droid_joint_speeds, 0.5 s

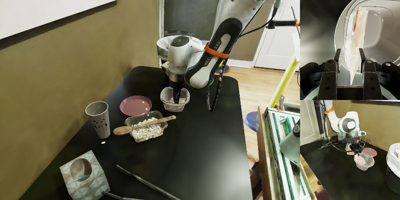R joints 10 24 -22 -134 -17 162 -7, 515 -144 106, 4 -25 -97, 20 -95 25, 31. Camera 356 563 654, 32 -73 -61, -93 -38 -4

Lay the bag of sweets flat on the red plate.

[0.03, -0.01, -0.02, -0.02, -0.03, 0.00, 0.02, 1.00]
